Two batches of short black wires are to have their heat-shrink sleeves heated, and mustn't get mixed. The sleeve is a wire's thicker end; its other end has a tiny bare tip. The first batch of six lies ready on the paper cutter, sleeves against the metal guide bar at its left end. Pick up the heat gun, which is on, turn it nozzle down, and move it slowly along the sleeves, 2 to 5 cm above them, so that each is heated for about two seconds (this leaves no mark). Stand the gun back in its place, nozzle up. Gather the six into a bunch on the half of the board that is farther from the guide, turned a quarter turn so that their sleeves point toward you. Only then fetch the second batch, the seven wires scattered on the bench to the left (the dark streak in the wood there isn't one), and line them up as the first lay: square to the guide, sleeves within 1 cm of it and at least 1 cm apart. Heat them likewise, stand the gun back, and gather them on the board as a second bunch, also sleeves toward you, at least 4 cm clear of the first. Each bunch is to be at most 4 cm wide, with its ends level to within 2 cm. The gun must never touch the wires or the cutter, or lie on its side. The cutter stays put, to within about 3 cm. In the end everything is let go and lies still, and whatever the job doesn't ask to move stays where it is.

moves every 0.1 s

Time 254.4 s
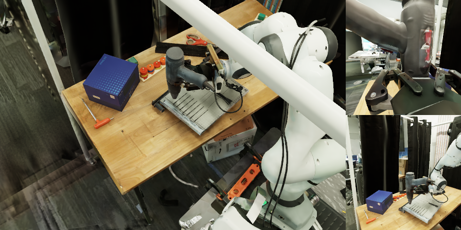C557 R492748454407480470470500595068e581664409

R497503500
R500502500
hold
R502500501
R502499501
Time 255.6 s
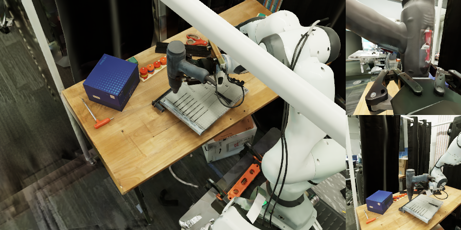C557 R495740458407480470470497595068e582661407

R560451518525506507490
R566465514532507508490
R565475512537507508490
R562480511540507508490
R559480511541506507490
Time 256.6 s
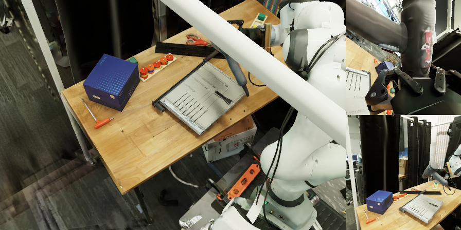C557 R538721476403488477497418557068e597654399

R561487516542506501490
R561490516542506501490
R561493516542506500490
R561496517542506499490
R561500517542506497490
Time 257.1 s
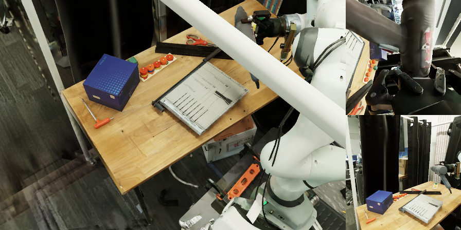C557 R559717485401498485501400508068e603654398

R561503518542506496490
R561507520542505495490
R561512522542506494490
R560519523541506493490
R560524524541506492490
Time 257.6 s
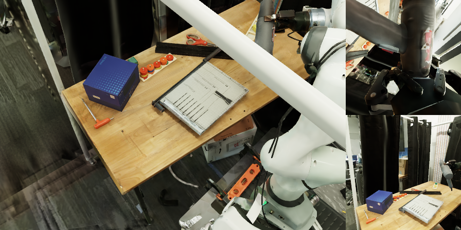C557 R581717493400507498495409458068e608655398

R557533523541506491490
R555539523542507489490
R550547521541507488490
R545552519541507487490
R537557516541507487490
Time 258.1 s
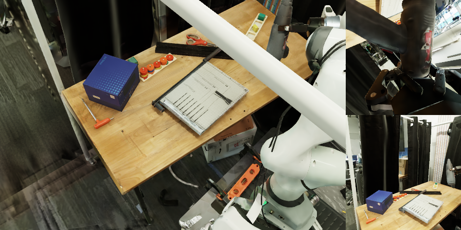C557 R599730501402516515479442421068e613660402

R531560514542507487490
R524562511542508487490
R519563509542509487490
R514563505534508489490
R510562502527507490490
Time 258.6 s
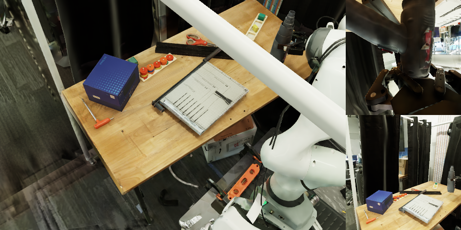C557 R606751505407520530467483407068e616665407

R507554501518504494490
R505547501512503496490
R503536501508501498490
R504528502506501498490
R505520503506501498490
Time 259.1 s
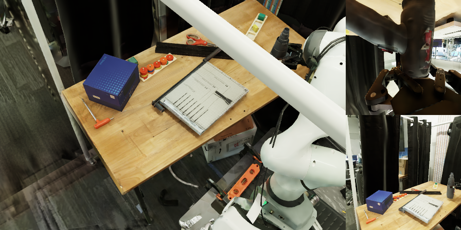C557 R606769504408520535463495407068e618671412

R506514504506501498490
R506510504505501498490
R506509504505501499490
R506508503505501499490
R505508503505501499490
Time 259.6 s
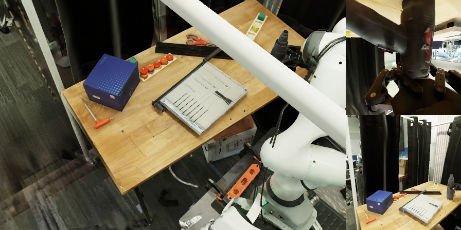C557 R606773504409520535463495407068e618674414

R505506502505501499490
R505505502504500499490
R505505502504500499490
R505505501504500499490
R505505501504500499490
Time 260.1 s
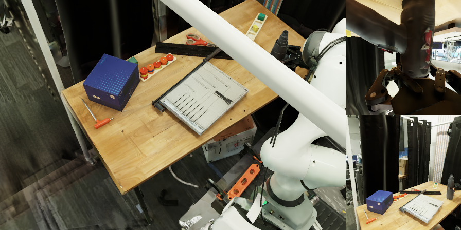C557 R607773505409520536463497407068e619674414

R505504500503501499490
R504503500
R502502500
hold
R498501499
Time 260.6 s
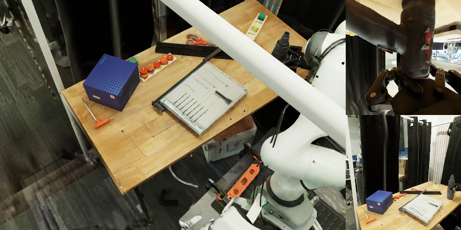C557 R608774505409519537462499408068e620675414

R498501499
R498501499500499499514
R499501499500499499514
R499501499500499499514
R499501498500499499508
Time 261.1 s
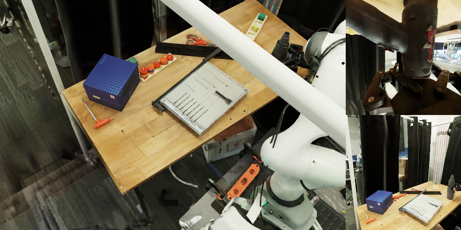C557 R608773506409519537462500407082e620675414

R499503496
R499503496
R510495491
R521488487
R540474479
R554461473
R555457467486501497500
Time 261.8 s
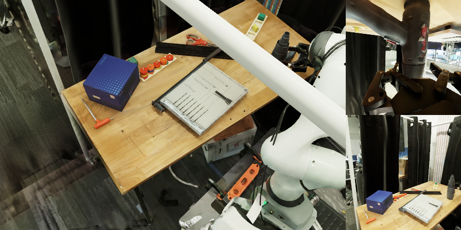C557 R615770502409520537463502407082e622673412

R548457463473503493500
R530462462463505490500
R513466463458507487500
R496476464455510485500
R485483464455512483500
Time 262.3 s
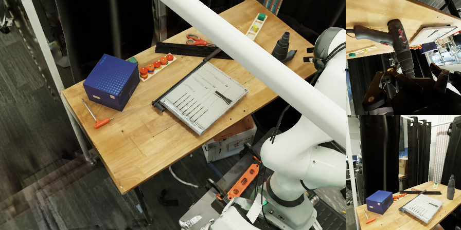C557 R631756489417549526454467417082e617659399

R472491464456515483500
R464496463457517482500
R451502463459520481500
R443507464461521479500
R432512465464523478500
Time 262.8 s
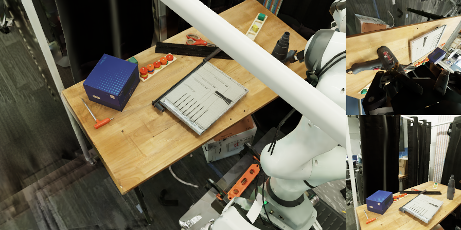C557 R616757478436577506430446453082e604647384

R425515467467524478500
R421519470472525478500
R421521473476524479500
R423523476480524479500
R426524478483524480500
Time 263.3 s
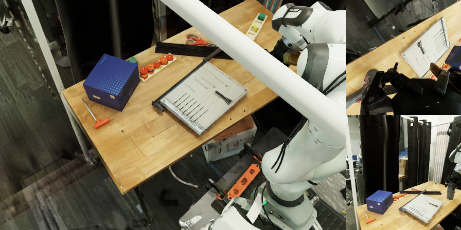C557 R588763470457590492411456488082e597642373

R427526482486524480460
R428527484487524481460
R428528487490524481461
R429530490491524481471
R429533494493525481481
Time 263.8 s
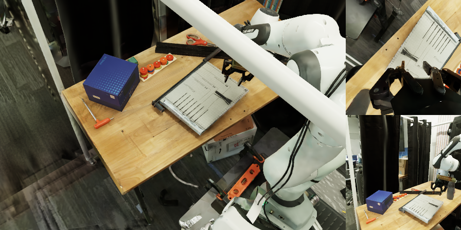C557 R557771463476596486404478518050e589642373

R428535496494525481490
R427536500496526481500
R425536504498526481500
R429535506500525483500
R434533507501524484500
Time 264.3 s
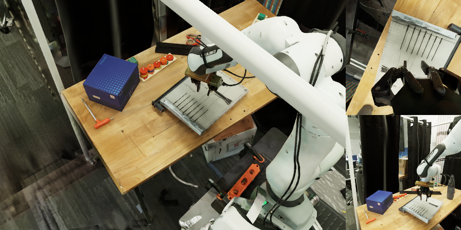C557 R526782459495599487412502547040e575647382

R445530509502522486500
R454527510502521488500
R465523510502518490500
R473519509502516491500
R480516509502514491500
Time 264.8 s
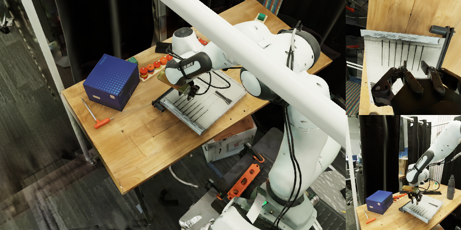C557 R508789459503600491423508564040e564654388

R484513507502512492500
R492510506501509493500
R498508505500506494500
R503506505499505495500
R505505505499504496500
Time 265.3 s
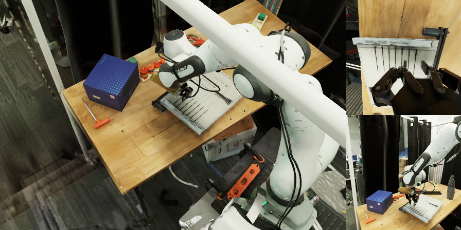C557 R504791460505600492428509568040e560656389

R506504504499504496500
R505504503499503496500
R503504502499503497500
R501504501
R500503500
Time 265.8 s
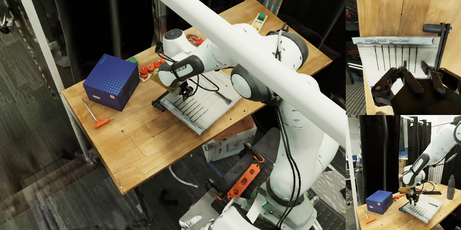C557 R505792460508599491430512571040e559657390

hold
hold
hold
R501498500
R501498500
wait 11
